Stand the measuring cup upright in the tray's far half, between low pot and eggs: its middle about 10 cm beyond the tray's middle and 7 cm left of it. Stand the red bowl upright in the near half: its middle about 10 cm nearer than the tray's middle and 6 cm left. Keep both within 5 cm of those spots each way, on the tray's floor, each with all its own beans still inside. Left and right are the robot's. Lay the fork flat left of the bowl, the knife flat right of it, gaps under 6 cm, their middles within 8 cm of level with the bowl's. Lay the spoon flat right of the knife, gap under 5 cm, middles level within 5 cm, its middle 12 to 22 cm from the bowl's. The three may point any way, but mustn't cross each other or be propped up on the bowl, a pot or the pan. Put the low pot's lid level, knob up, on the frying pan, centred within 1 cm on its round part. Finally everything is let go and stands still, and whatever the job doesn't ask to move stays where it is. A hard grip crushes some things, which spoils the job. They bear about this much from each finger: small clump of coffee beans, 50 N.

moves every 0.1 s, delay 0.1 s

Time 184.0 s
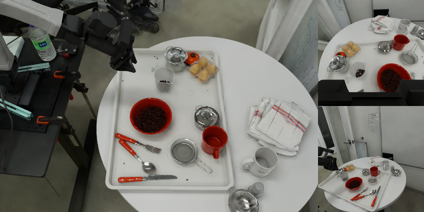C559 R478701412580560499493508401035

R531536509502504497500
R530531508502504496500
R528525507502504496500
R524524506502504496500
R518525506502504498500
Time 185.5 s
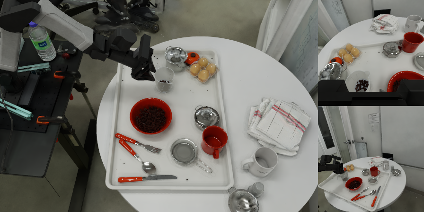C559 R493720417584554499491511401035

R497520501500502504500
R497519501500502504500
R497518501500502504500
R497519501500502504500
R496516501500502503500
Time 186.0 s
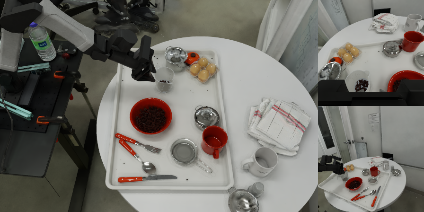C559 R493721417583555498491511401035

R497510500
R498504499
R499502499
R498502499
R498503499
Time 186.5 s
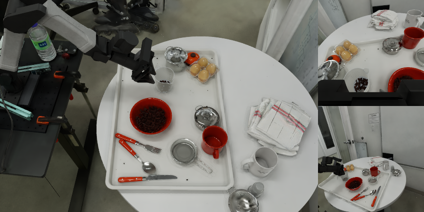C559 R493724417583556497489511401035

R498503500
R497503500
R497503500
R497503500
R497503500
R497503500
R498503500
R499502500
hold
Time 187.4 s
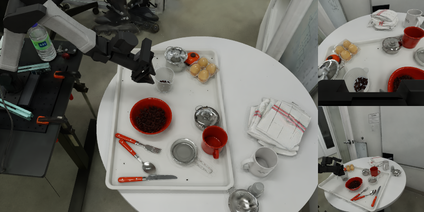C559 R493725417582557497489511401035

hold
R511498501500500499500
R523495503501499498500
R536499505
R543499506501499497500
R531498505
R517506503
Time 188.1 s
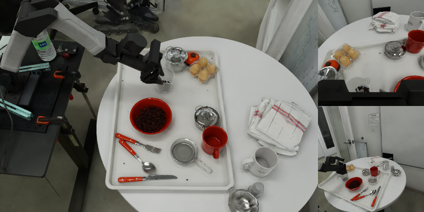C559 R501727418584555497489512401035

R509513503
R506516503
R504514503
R505507504500499500500
R507499504
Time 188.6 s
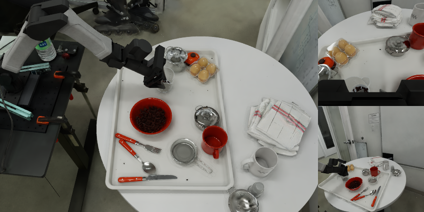C559 R503735418582558497488511401035

R506499504
R506499503
R506501503
R504503502
R502506502501500499500
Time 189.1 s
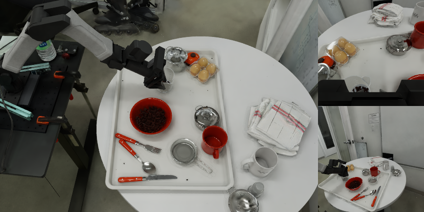C559 R503736419582558497489511401035

R501504502
R501503502
R501501502
R501501502
R501501502
R501501502
hold
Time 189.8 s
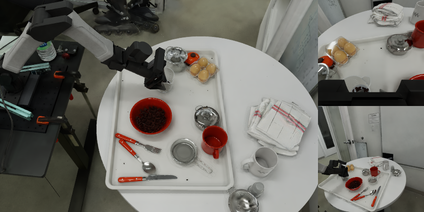C559 R504738419582557497489511401035

hold
hold
hold
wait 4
R501499500500500500464
R501499500500500500464
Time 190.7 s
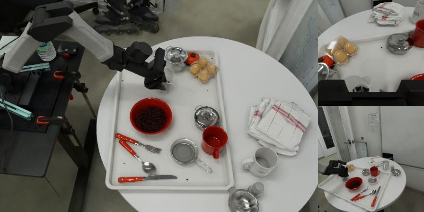C559 R504738419582557497489512401028

R501499500500500500479
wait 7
R505481500500500497496
R509463501500500493496
R514459499500499494496
R520455496500498495496
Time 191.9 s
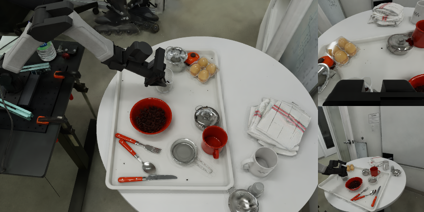C559 R504738420582557497489512401005

R532456490499496496496
R540462486499493497496
R534476482499493499496
R528497478499493503496
R521514479498492508496
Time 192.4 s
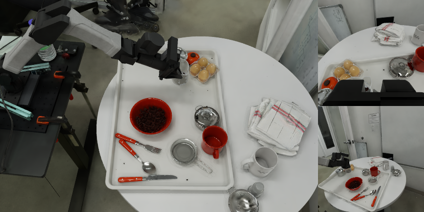C559 R521721417588548500493513401005

R513518487498492509496
R515512489499491507496
R519505488499490505496
R525505487499491503496
R522510484499492503496
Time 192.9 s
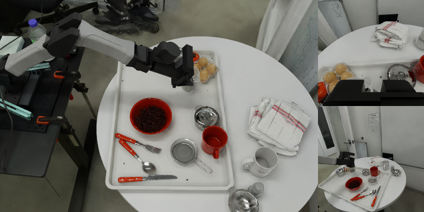C559 R532725411586552505499511401005

R509514488499494505496
R499523493499494506496
R493527497500495507496
R495525499500496505496
R497517498500497503496
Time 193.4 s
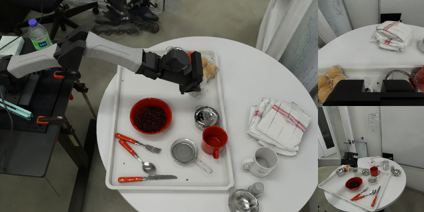C559 R537730408584554509503511401005

R497510497500497502496
R498505497
R498504497
R498507496500498501496
R497510496
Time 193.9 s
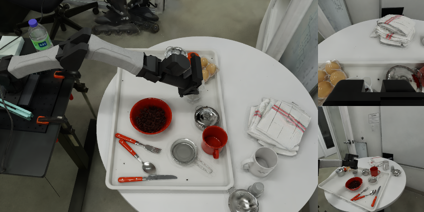C559 R536735409582556510504511401005

R496512496
R497511496
R497509496
R497508496
R497508496
R497508496
R497508496
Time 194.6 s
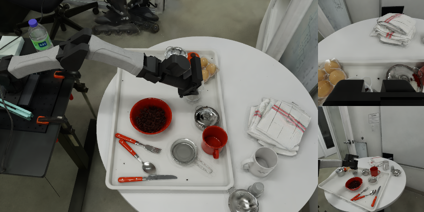C559 R535736409582556510504511401005

R498506496
R500502496
R501499498
hold
hold
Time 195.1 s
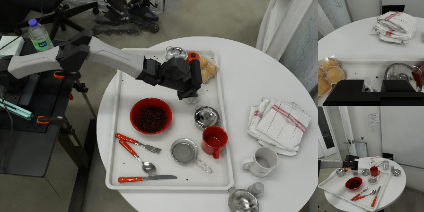C559 R535738407582557511505511401005

hold
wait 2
R500500501500500501530
R500500501500500501530
R500500501500500501526
hold
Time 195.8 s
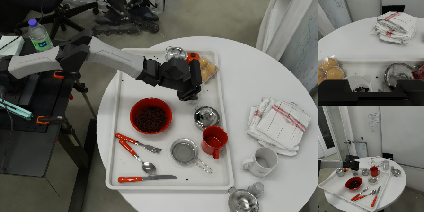C559 R535738407582556511506511401033

hold
hold
hold
hold
hold
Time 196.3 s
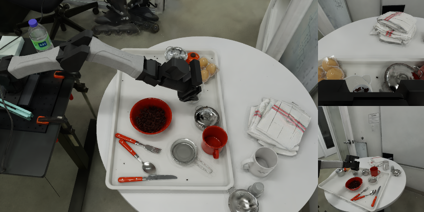C559 R535738407582556511506511401034

hold
hold
hold
hold
hold
